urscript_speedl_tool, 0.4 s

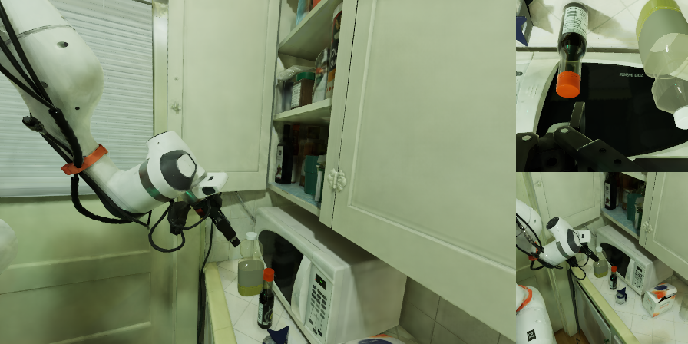R -56 274 567, 52 82 25, -43 -1 90, 88. Camera 525, 1 12 99, 100 -7 0

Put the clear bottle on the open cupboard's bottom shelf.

speedl(in_tool([0.020, 0.080, 0.043, 0.04, -0.14, -0.01]), a=5)
rq_move(0)
